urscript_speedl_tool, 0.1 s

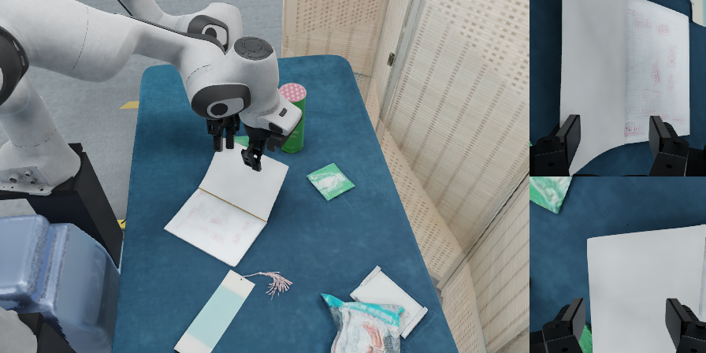R -4 792 716, 5 99 10, -52 11 -85, 58. L -104 817 780, -2 78 -62, -42 -57 -70, 50. Camera 932, 0 77 64, 100 0 0

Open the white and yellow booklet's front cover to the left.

speedl(in_tool([0.043, 0.117, -0.026, -0.05, 0.06, 0.49]), a=5) # right
rq_move(79) # right
speedl(in_tool([0.024, -0.029, 0.012, 0.08, 0.02, 0.04]), a=5) # left
rq_move(106) # left
